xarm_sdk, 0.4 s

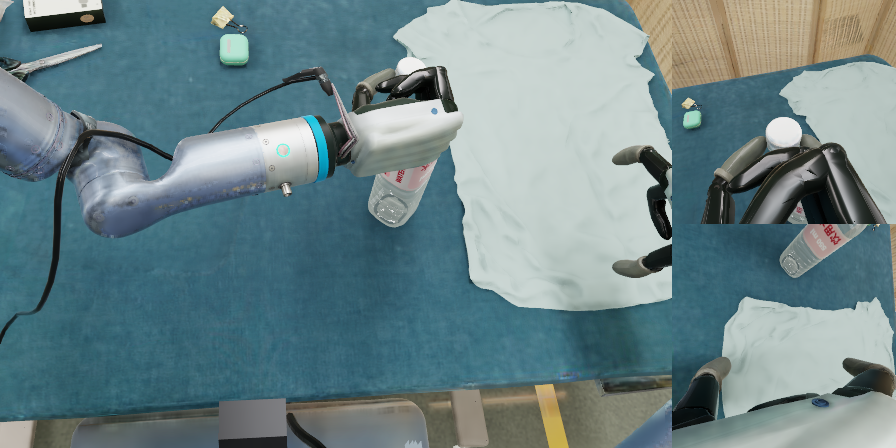R 309 -394 183, 44 38 -81, 89 -3 46, 100, tips -5 72 141, -10 161 142, -27 84 109, -35 82 78, -49 87 64. L 427 -157 257, 83 -22 -52, -26 -97 0, 28, tips 22 89 119, 45 116 141, 49 71 97, 49 79 70, 61 81 55. Camera -3 2 722, 49 -13 -86, -8 -99 11
right.set_servo_cartesian([309.2, -393.7, 183.4, 150.3, -20.6, 99.6])
right.set_gripper_position(850)
right.move_thumb(-5.5, 71.6, 140.8)
right.move_index(-10.1, 160.5, 142.0)
right.move_middle(-27.2, 84.0, 108.6)
right.move_ring(-35.4, 82.5, 77.9)
right.move_little(-49.5, 86.5, 64.0)
left.set_servo_cartesian([427.3, -156.6, 256.8, 180.0, -58.8, -15.1])
left.set_gripper_position(239)
left.move_thumb(22.1, 88.9, 118.7)
left.move_index(45.3, 116.4, 141.2)
left.move_middle(48.8, 70.7, 97.5)
left.move_ring(49.4, 79.3, 70.1)
left.move_little(60.5, 81.5, 54.8)

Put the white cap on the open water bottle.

left.set_servo_cartesian([422.0, -180.8, 246.8, 180.9, -59.0, -16.2])
left.set_gripper_position(0)
left.move_thumb(22.1, 88.8, 118.9)
